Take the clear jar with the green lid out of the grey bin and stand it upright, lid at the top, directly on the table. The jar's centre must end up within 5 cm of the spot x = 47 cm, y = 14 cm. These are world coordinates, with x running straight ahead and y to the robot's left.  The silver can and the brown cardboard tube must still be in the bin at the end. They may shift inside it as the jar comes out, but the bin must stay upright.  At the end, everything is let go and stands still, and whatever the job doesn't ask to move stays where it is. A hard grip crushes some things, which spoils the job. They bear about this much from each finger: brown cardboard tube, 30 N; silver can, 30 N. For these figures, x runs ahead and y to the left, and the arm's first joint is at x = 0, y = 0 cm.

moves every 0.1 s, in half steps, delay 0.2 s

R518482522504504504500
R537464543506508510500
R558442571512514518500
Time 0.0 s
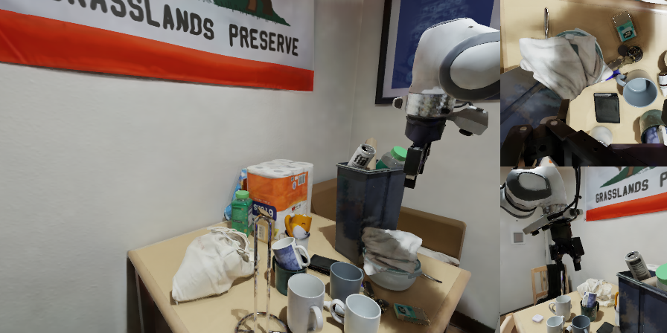C512 R603542397510597520432522430088e659465281

R572428589519520524500
R570428587519520526500
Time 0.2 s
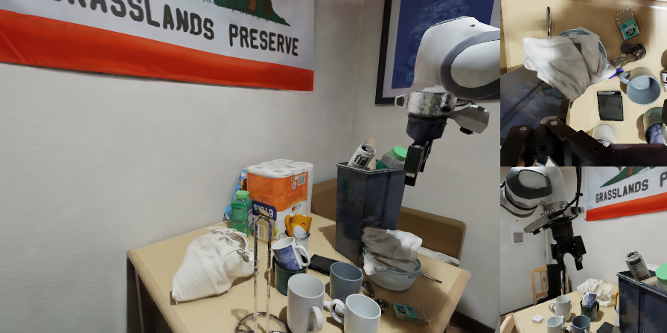C512 R605540400509597521430522432088e659465282

R562434577519518526500
R549444563519516524500
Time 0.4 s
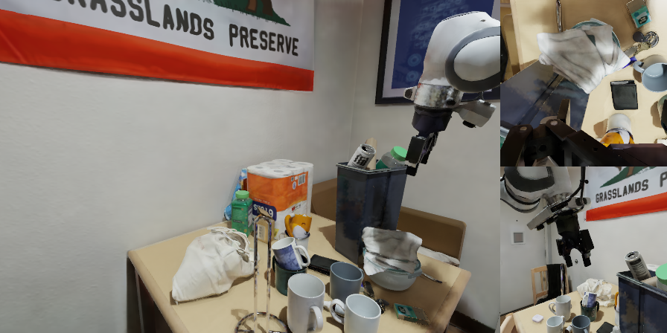C512 R611535407505597526425521437088e660465282

R543448561519516526500
R543450561519516526500
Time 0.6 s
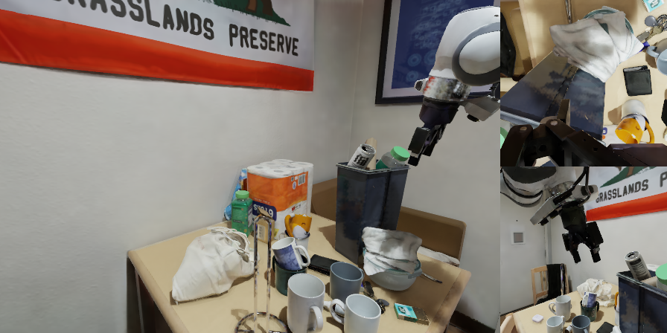C512 R617529415500595531419518444088e661465282

R541454555517516524500
R545456561517516524500
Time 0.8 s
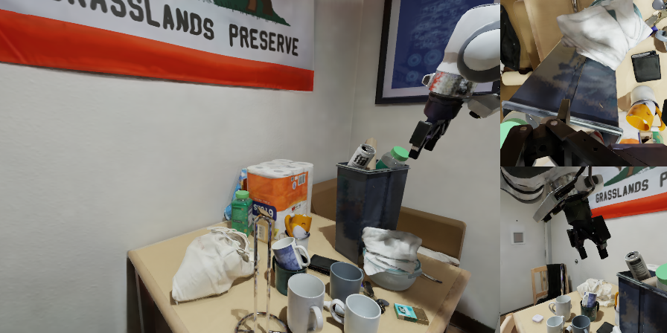C512 R619527418497594534417516447088e661465282

R545456565519516524500
R543458567518516522500
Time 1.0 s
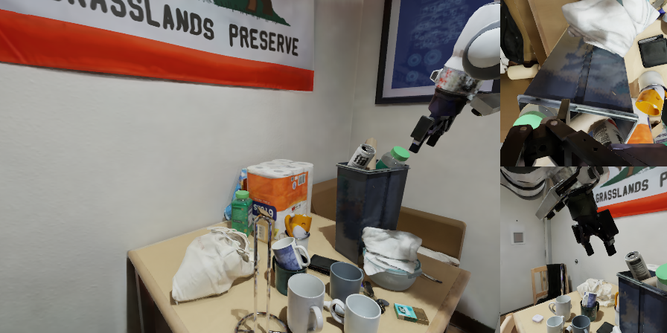C512 R623524423493592539413513452088e662465282

R544464575516516520500
R544470583514514520500
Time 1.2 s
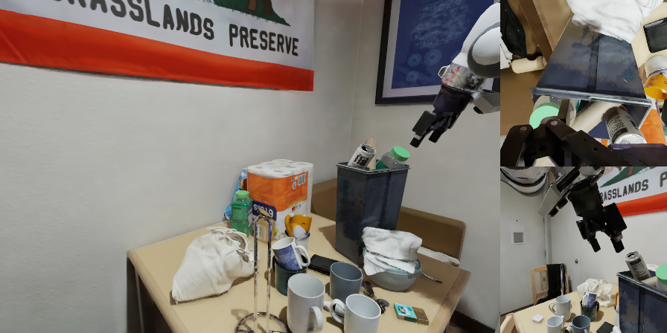C512 R627520428488589545410509458088e662465282

R542474587514514518500
R538486587512512514500
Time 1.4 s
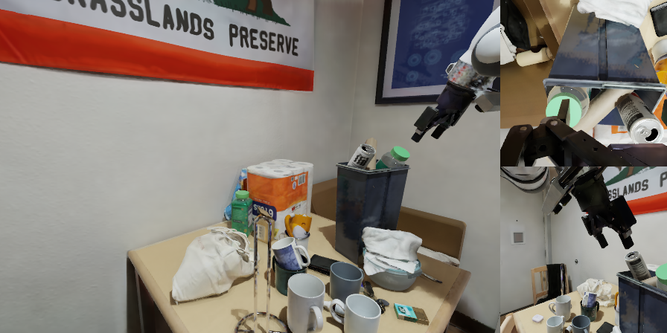C512 R630517433486586549408506462088e662465284

R530496581510508510500
R520502574508506508500
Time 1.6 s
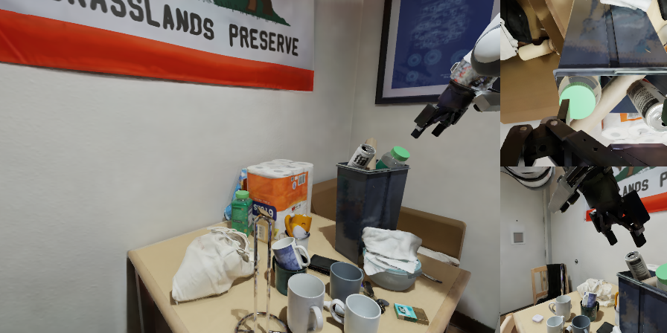C512 R634516438484584552406502466088e662465286

R515504564506504506500
R511500548506502502500
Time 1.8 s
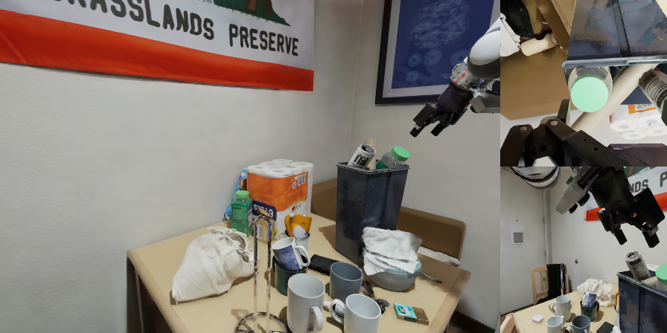C512 R635516443483582554405501469088e661465290

R505502538
R503504532
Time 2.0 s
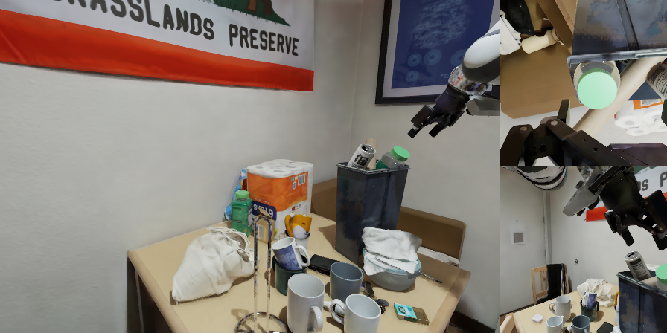C512 R637517446483582555405500470088e659465292

R501506528
R501508528
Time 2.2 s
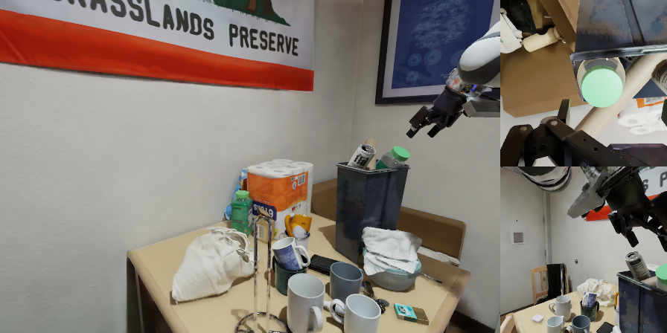C512 R637518448483581555404500471088e659465294

R501508526
R501508526
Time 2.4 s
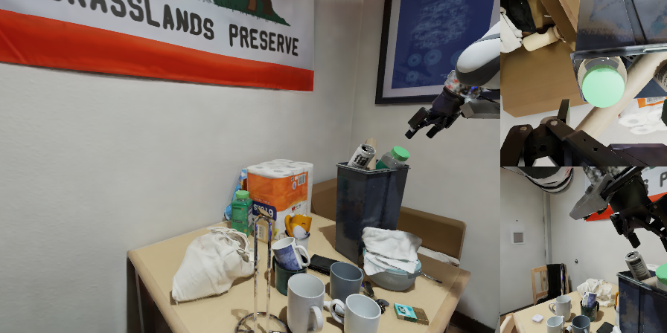C512 R637518449483581556404500471088e658465295

R501506524
R500502520
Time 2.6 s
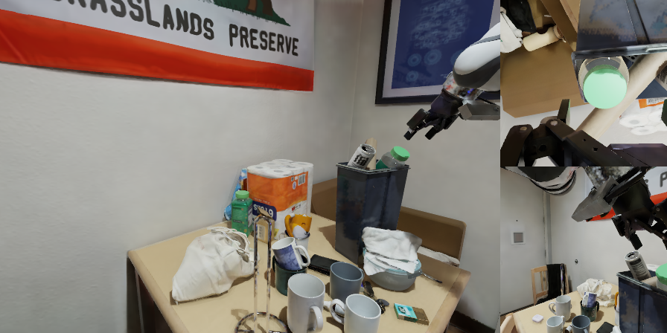C512 R637520450483581556404500471088e658465296

R500500516
R500496514
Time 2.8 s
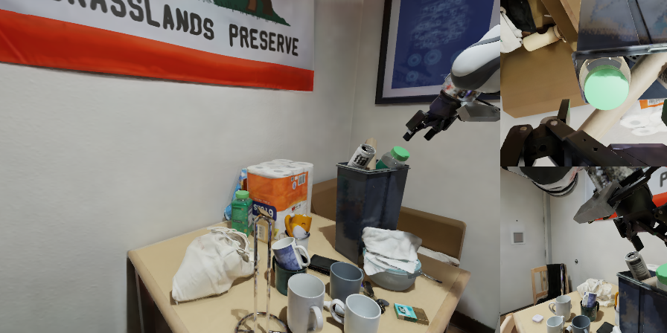C512 R637520451483581555404500471088e657465297

R500494512
R500494510
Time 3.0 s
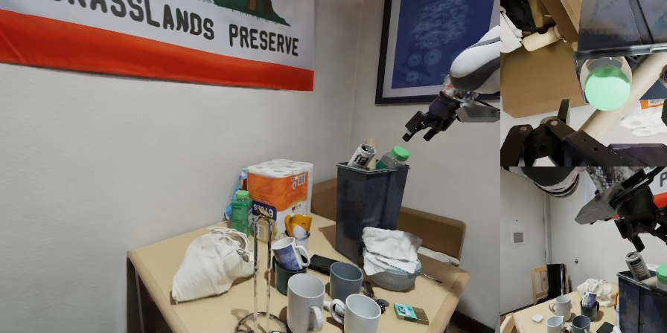C512 R637521452483581555404500471088e657465297

R500496510
R498496508
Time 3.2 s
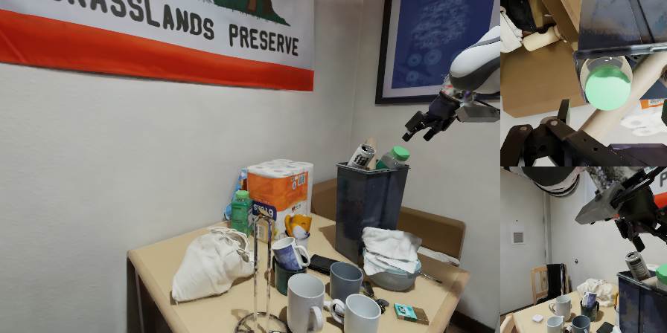C512 R637521452483581556404500471088e657465297

R498498506
R498500504
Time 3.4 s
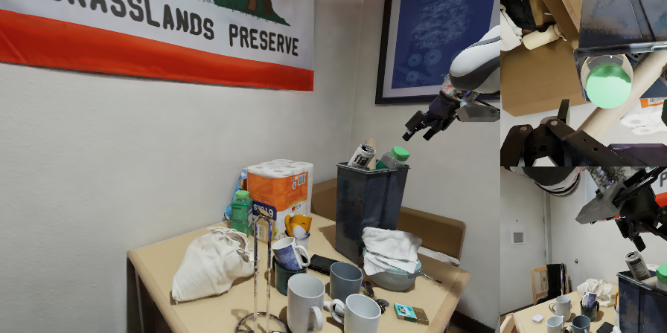C512 R637520452483581556405500470088e657465298

hold
hold
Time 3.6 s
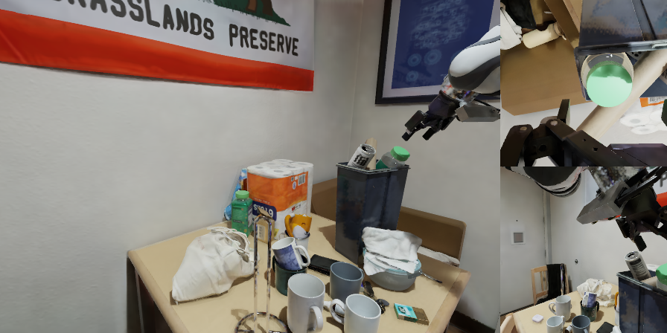C512 R637520453483581556405501470088e657465298

hold
hold
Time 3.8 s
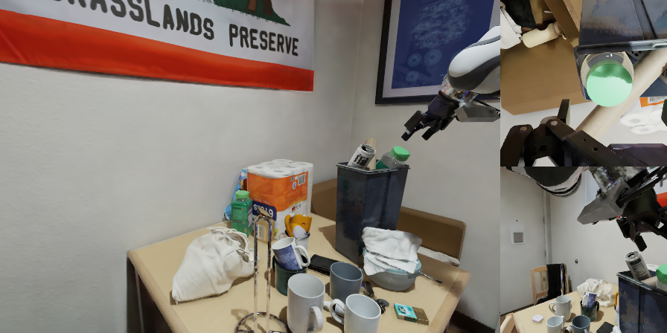C512 R637520453483581556405501470088e656465298

hold
R494520512498500500500
R489538524
R487550534496500500500
R489542530
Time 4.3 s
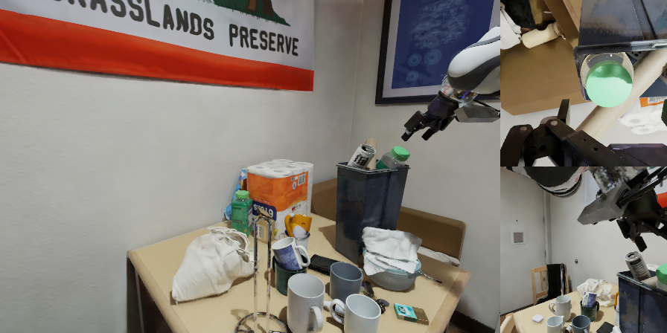C512 R636522454482581556405500469088e656466300

R491538530
R493528526
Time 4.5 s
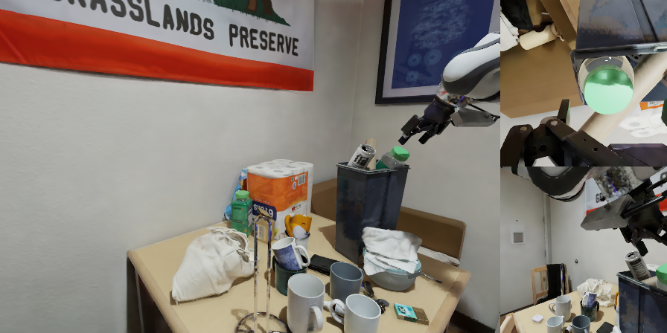C512 R635526456482582555405500469088e654466302

R494524522
R496522520
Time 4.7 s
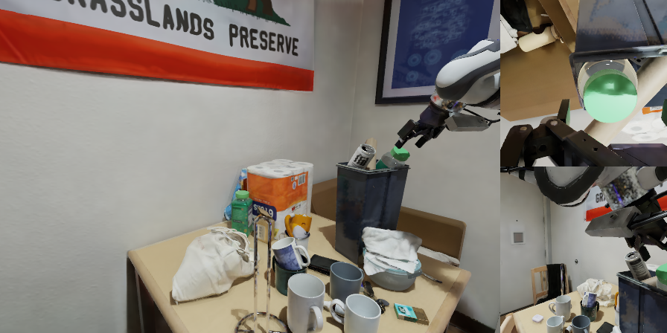C512 R634528458482582555405500469088e653467305

R498516516
R498514514
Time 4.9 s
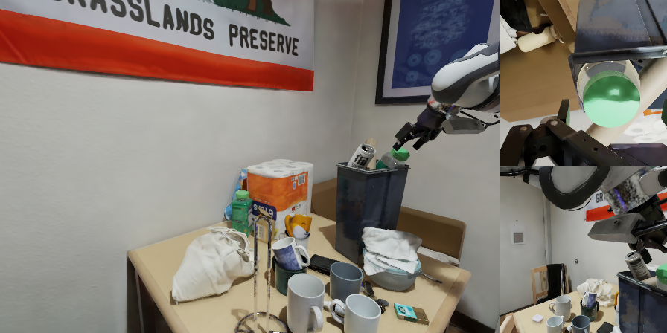C512 R634530459482582555405500469088e652467306

R498514512
R498516512
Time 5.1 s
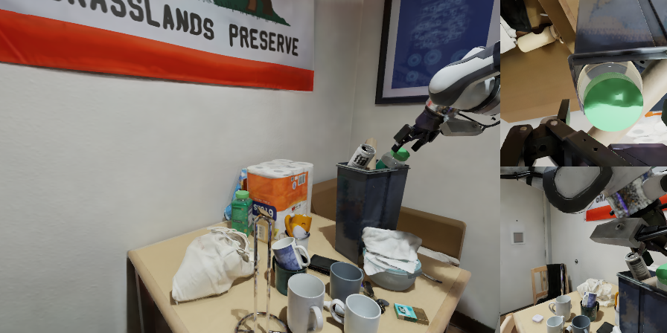C512 R634531460482582555405500469088e651467307

R498516512
R498512510
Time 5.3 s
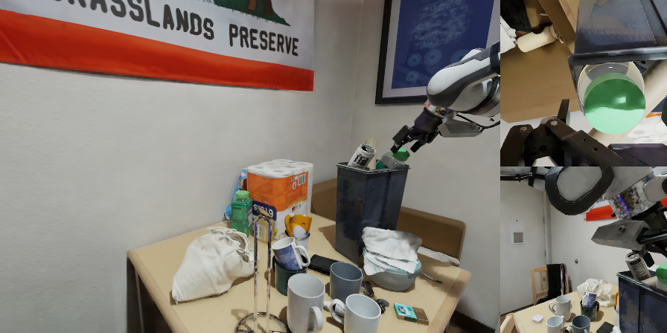C512 R633532461482582555405500469088e651468308

R500508506
R500504504
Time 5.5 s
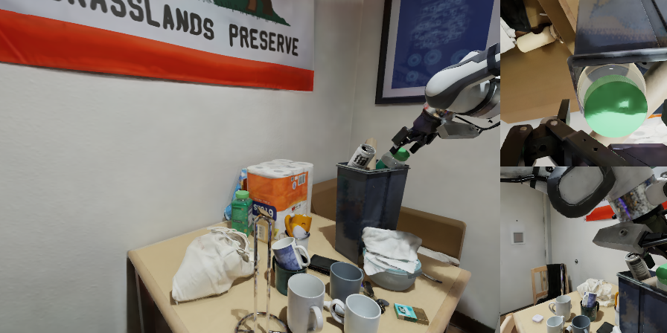C512 R633533462482582555405500469088e651468309

hold
hold
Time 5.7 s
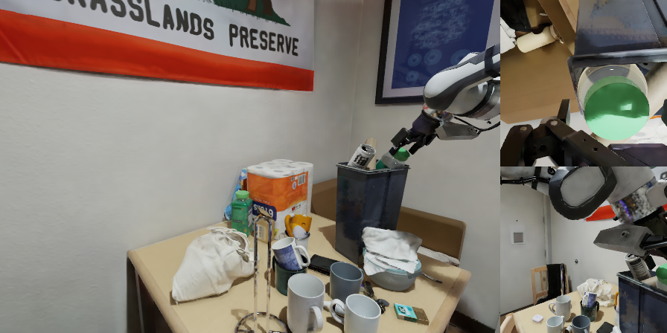C512 R633534462482582555405500469088e650468310

hold
R500502500500500500460
R500502500500500500460
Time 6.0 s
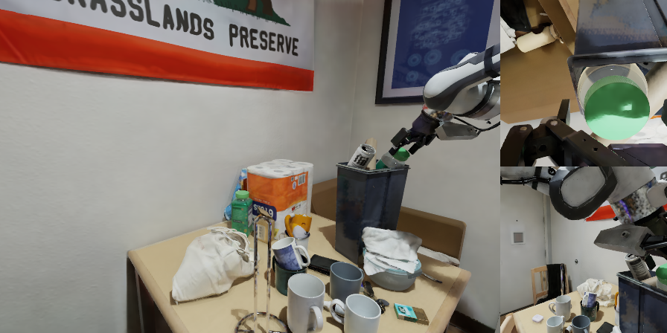C512 R633534462482582555405500469088e650468310

R500502500500500500460
R500500500500500500460
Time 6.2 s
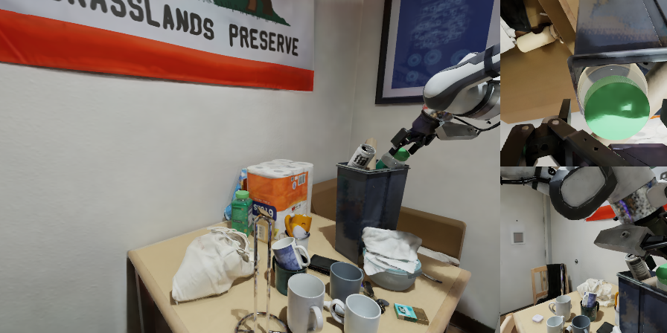C512 R633534462482582555405500469076e650468310

R500500500500500500460
R500500500500500500460
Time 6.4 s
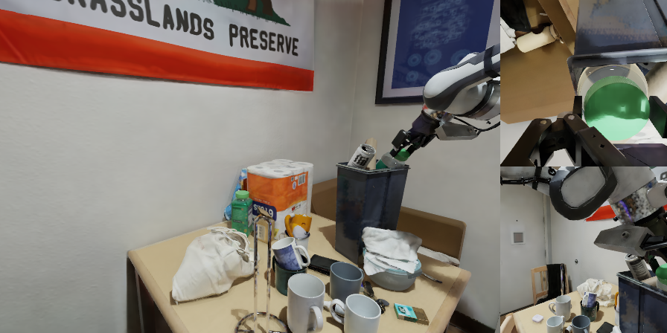C512 R633534462482582555405500469060e650468310

R500500500500500500460
R500500500500500500460
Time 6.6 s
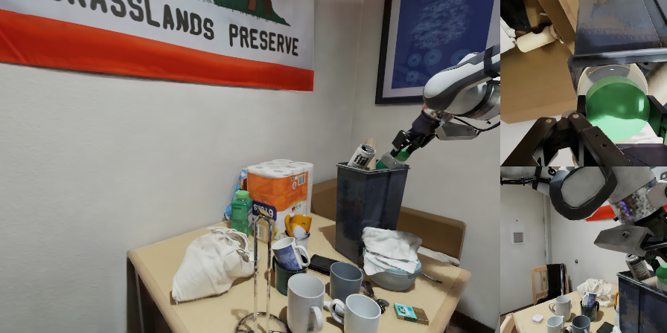C512 R633534462482582555405500469060e650468310

hold
hold
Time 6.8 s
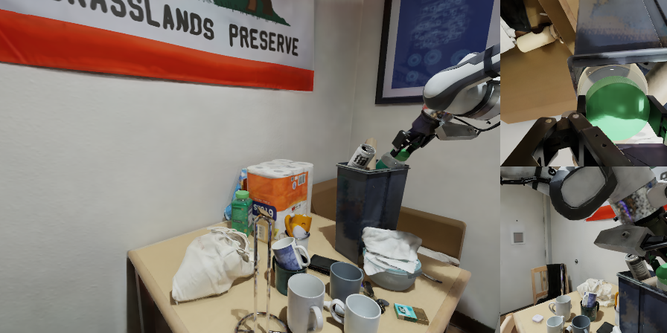C512 R633534462482582555405500469060e650468310

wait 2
R504490494
R508478486
R511458476
R517440464
R525416445
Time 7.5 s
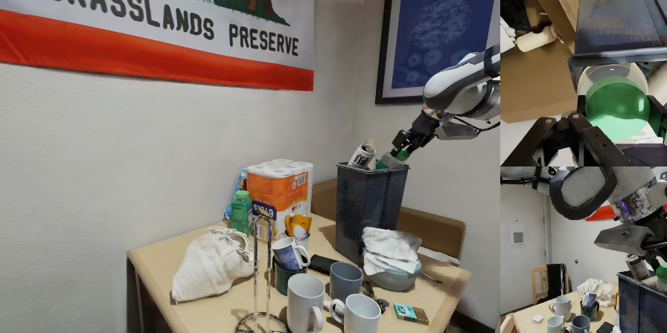C512 R633533462482581555405500469060e650468309

R533396431
R536382421
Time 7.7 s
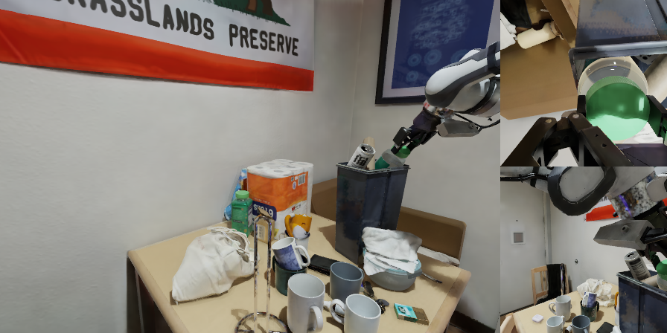C512 R634528461482581556405501468060e652467307

R538376417494504500490
R536380419494504500490
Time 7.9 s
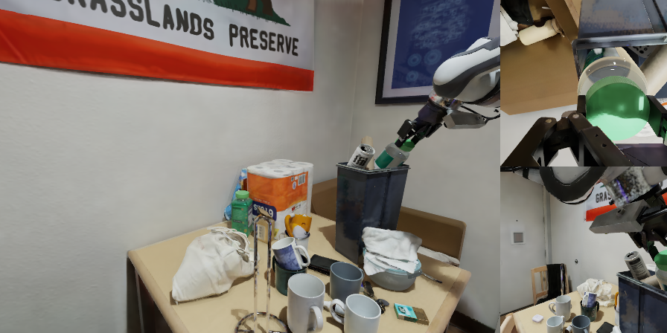C512 R635520458482581556405501468060e654466303

R532388423494504500490
R523426444494504500490
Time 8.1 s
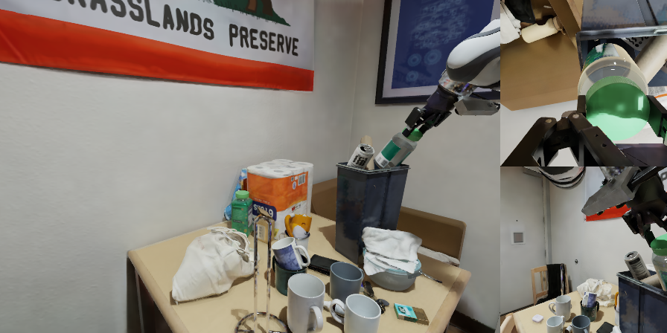C512 R638511453481581556405501468060e657465298

R515462460494504498490
R507490474494504498490
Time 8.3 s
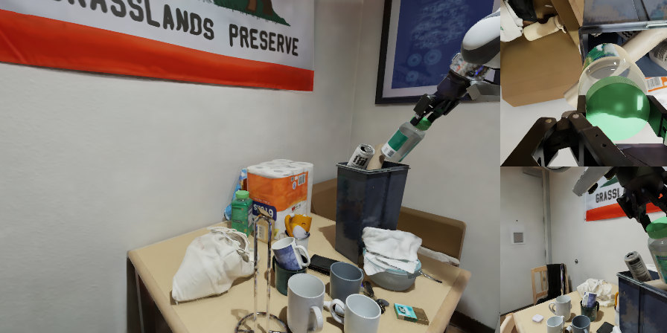C512 R640503449481580556405500467060e659465294

R506504482494506498490
R506506484494506498490
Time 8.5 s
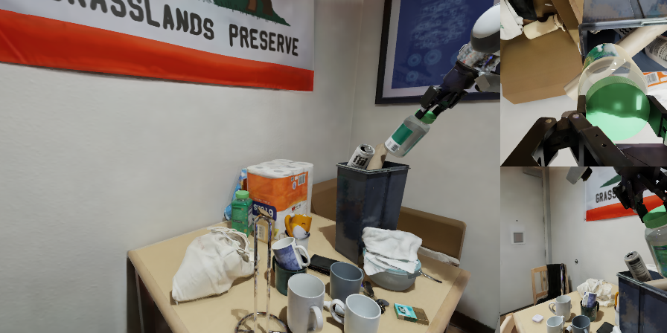C512 R640501448480580556406500467060e660465293

R506506484494506498490
R504504486494504498490
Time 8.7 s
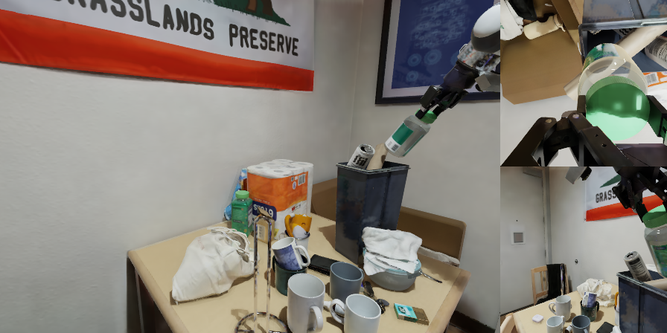C512 R640501448481581556405500468060e660465293

R504500488
R502498492
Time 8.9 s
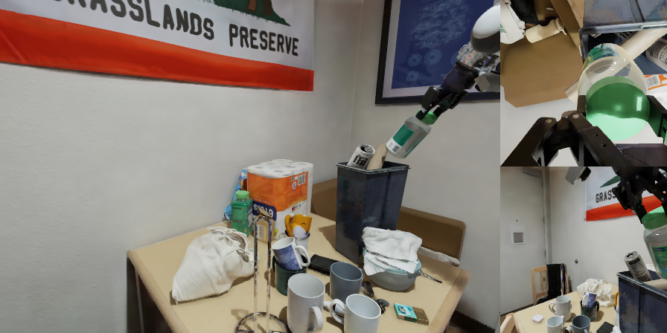C512 R641502447482582555405500469060e660465293

R502494494
R500494496
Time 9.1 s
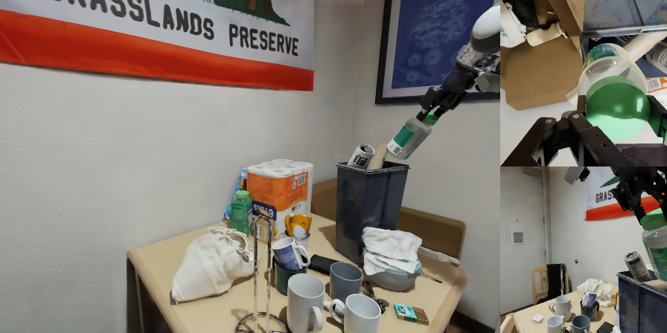C512 R641502447483582554405500470060e660465293

R500496498
hold
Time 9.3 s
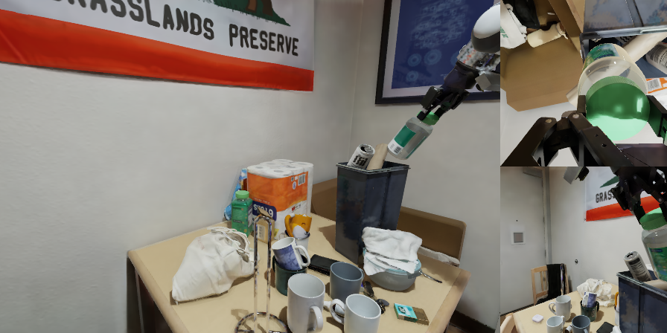C512 R641502446483582554405500470060e660465292

hold
hold
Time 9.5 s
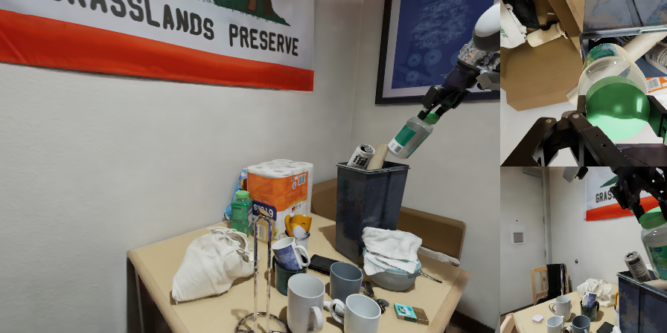C512 R641501446482582554405500470060e660465292

hold
R495502472498500498490
R493504442494500496490
R493502440494500496490
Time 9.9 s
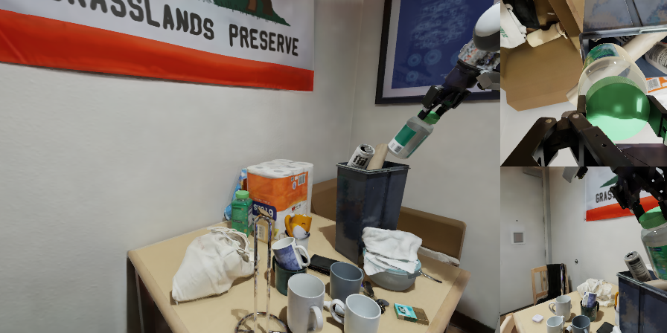C512 R641501446483582554405500470060e660465291

R484504422492500496490
R480510410488500496490
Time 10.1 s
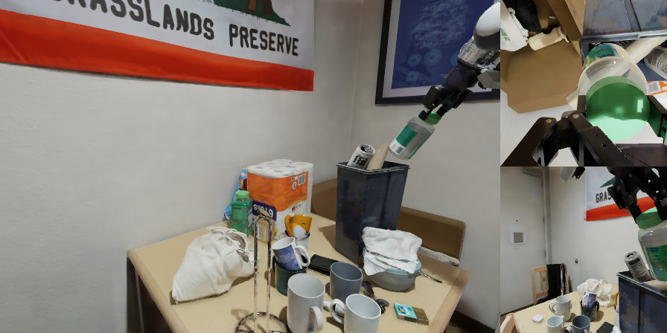C512 R640501442485584552405501470060e661465290

R474514403486500496490
R466518401484500494490
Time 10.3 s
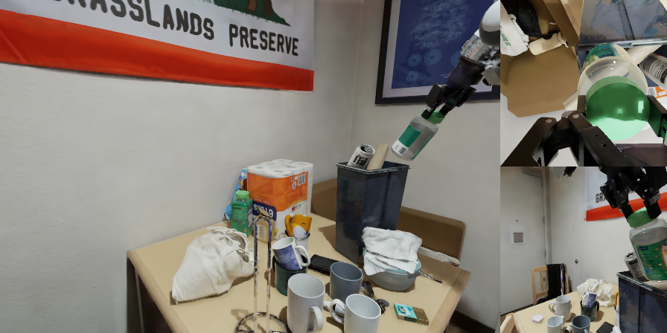C512 R639501438486585551405502470060e661465287

R460520403482500492490
R458520407482500492490
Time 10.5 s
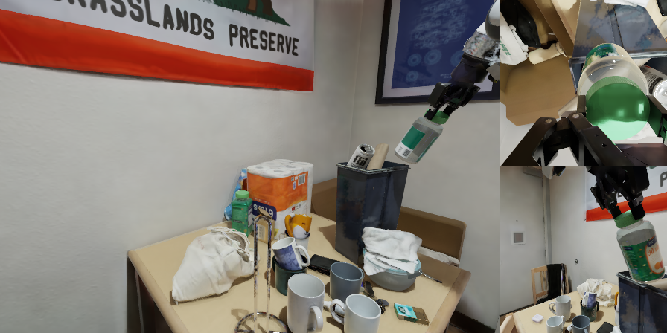C512 R636501430487588546405502470060e663465283

R452522413482500492490
R450524415480500490490
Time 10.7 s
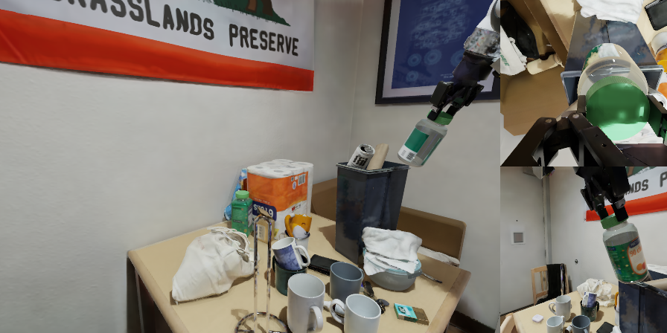C512 R634502425489590542405503469060e663465280

R450526419480500490490
R446528423480500490490
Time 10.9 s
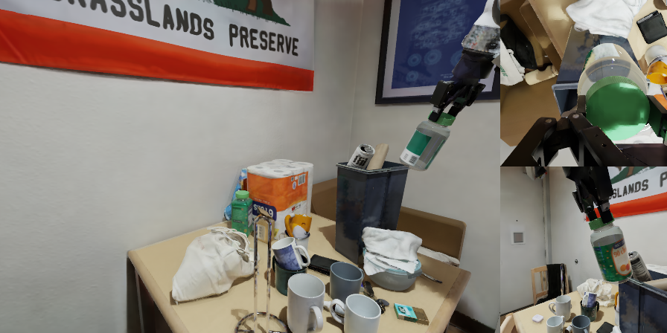C512 R629503416492593536405504469060e663465278

R444528425480500490490
R442528427480500490490
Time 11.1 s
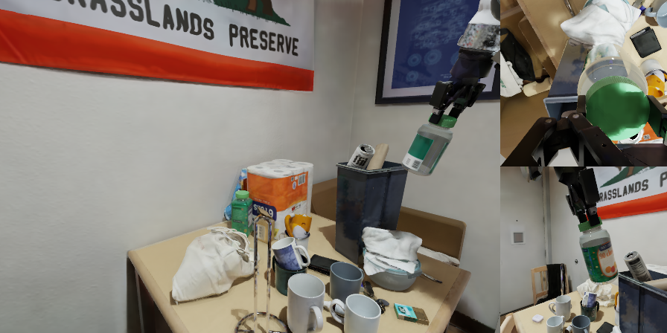C512 R625505410495595531405505469060e663466277

R438528429480500492490
R437528431480500492490
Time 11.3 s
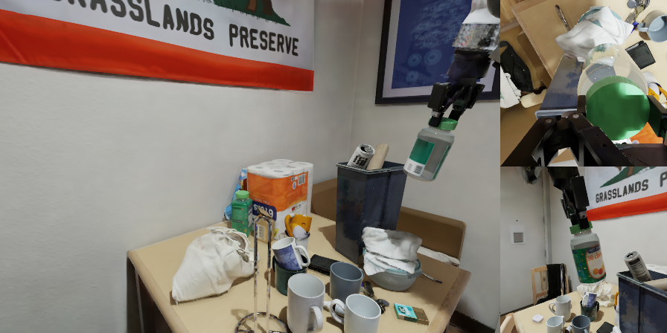C512 R621507405498597525405506469060e662466276

R435526435480500492490
R433528437482498492490
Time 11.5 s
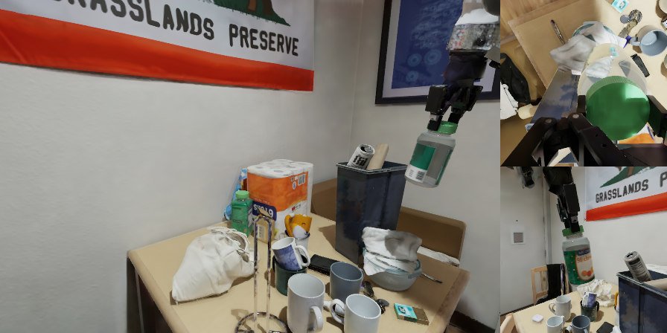C512 R617509399500598520405507469060e661465276

R429532441482498494490
R427534446484500494490
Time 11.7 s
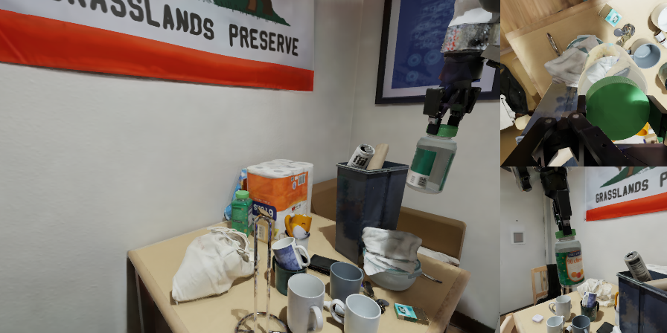C512 R612511393503599515405508468060e661465276

R423538448486500498490
R421542448486500500490
